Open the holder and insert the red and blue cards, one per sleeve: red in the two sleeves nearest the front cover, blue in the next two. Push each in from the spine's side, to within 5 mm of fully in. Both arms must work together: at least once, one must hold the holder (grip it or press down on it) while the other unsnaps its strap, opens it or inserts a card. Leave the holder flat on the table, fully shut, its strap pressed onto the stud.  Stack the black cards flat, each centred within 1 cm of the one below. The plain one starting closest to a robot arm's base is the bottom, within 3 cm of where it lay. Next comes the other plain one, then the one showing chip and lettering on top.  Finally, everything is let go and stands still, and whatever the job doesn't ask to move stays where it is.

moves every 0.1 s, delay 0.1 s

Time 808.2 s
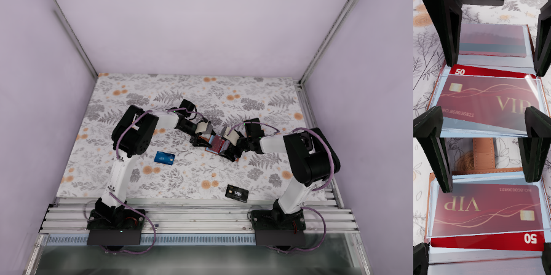C561 R527709354434570527540502592087 L514709357584548474471500404066

L498489501
L498489501
L499489501
L498489501
L499489501
L499489500
L499489501
L498489501
L499489501
L499489501
L498489501
L499489501
L499489501
L499489501
L499489501
L499489501
L499489501
L498489501
L499489501
L499489501
L499489501
L499489501
L499489501
L498489501
L499489501
L499489501
L499489501
L499489501
L499489501
L499489501
L499489501
L498489501
L498489501
L499489500
L499489500
L499489501
L498489501
L499489501
L499489501
L499489501
L499489501
L499489501
L499489500
L499489501
L499489501
L499489501
L499489501
L499489501
L499489501
L499489500
L499489501
L499489501
L499489501
L499489501
L499488501
R498500500 L499487500
R498501500 L499486500
L498485501
R498500500 L499484501
R498500500 L499483501
R498500500 L499483501
R498500500 L499484501
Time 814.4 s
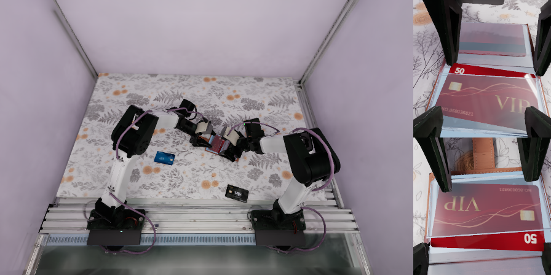C561 R527709354434570527540502592087 L514709357584548474471499404066

R498500500 L500484501
R498500500 L500483501
R498500500 L500483501
R498501500 L500484501
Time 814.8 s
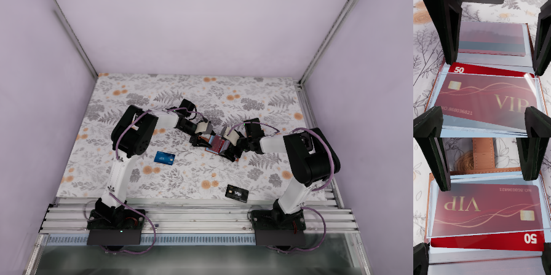C561 R527709354434570527540502592087 L513709357583550475472498404066

R498501500 L502485502
R498500500 L503486503501501496500
R498501500 L504486504502501495500
R498501500 L505486504503502495500
